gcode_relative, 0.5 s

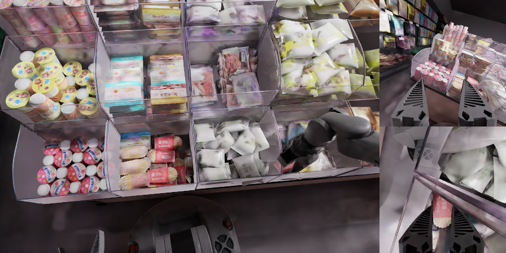R 321 -471 78, -7 -9 -99, 96 27 -9, 60. L 215 271 231, 93 2 -36, 14 -94 30, 119. Base. Camera 196 -15 948, 38 -12 -92, -23 -97 3

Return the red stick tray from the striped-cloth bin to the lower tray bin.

T1 G91 G1 X-0.1 Y2.7 Z21.3 A0.0 B0.4 C0.4 S54.2
